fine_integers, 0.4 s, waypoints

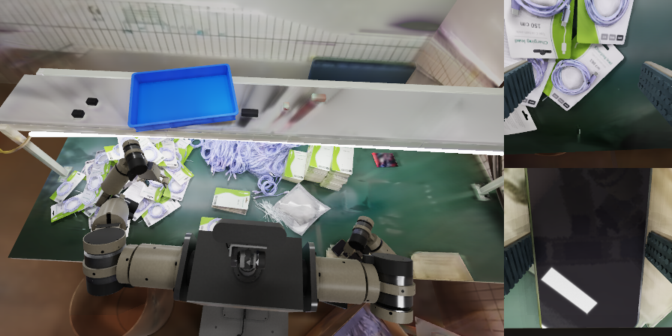R 163 -461 3, -20 -10 -97, -68 73 7, 76. L 378 443 169, -1 0 -100, -4 -100 1, 76. Camera -107 -5 1242, 50 2 -87, 7 -100 2
16325,-46120,262,10750,-27114,224,7560,37832,44306,16866,31360,-555,-182,7560

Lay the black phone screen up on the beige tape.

16250,-46095,744,10808,-26689,-1205,7560,37832,44306,16866,31360,-555,-182,7560
